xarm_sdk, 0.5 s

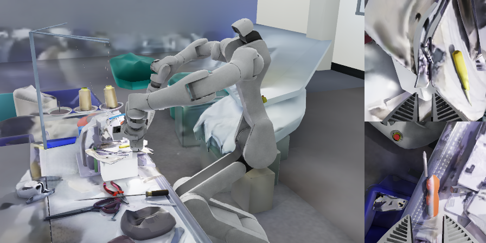R 281 -313 119, 30 -8 -95, 75 64 18, 46. L 332 31 114, 3 -57 -82, -7 -82 57, 20. Base. Camera 340 1676 871, -13 -93 -34, -99 14 0
right.set_servo_cartesian([281.0, -313.0, 119.2, 169.2, 14.7, 127.5])
right.set_gripper_position(323)
left.set_servo_cartesian([332.2, 31.4, 114.1, 145.3, -4.0, -2.3])
left.set_gripper_position(139)
base.move(0.0, 0.0, 0.0)

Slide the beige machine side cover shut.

right.set_servo_cartesian([281.0, -313.0, 119.3, 169.2, 14.8, 127.5])
right.set_gripper_position(326)
left.set_servo_cartesian([329.9, 34.1, 120.3, 145.0, -3.8, -2.3])
left.set_gripper_position(220)
base.move(0.0, -0.1, 0.0)
